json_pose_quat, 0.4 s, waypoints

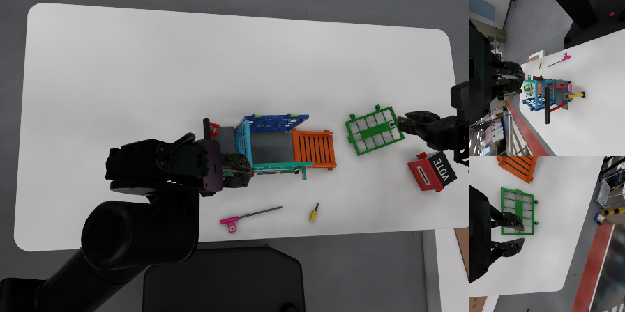R 529 -414 64, 50 7 -86, 32 -94 10, 23. L 369 57 228, 3 -71 -71, 100 4 0, 0. Camera 300 194 843, 15 -18 -97, -3 -98 18
{"right": {"position": [0.529, -0.414, 0.064], "rotation": [0.008, 0.950, 0.170, 0.262], "gripper": 0.023}, "left": {"position": [0.369, 0.057, 0.228], "rotation": [0.276, 0.641, 0.666, -0.265], "gripper": 0.000}}

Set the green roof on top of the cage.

{"right": {"position": [0.546, -0.409, 0.032], "rotation": [0.006, 0.950, 0.171, 0.262]}, "left": {"position": [0.368, 0.057, 0.228]}}
